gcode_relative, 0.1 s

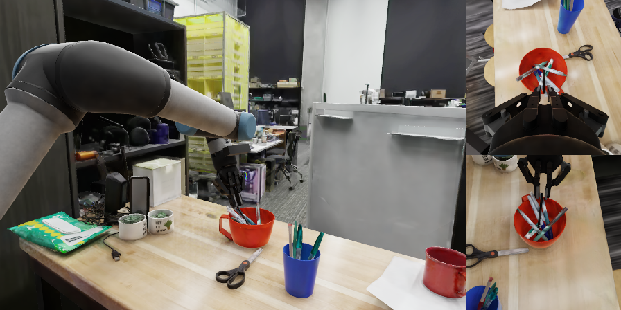R 715 72 113, -10 -42 -90, -98 19 2, 15. Camera -40 -407 426, 82 54 -19, 55 -84 2

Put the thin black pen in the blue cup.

G91 G1 X0.0 Y0.0 Z0.0 A0.0 B0.0 C0.0 S0.0
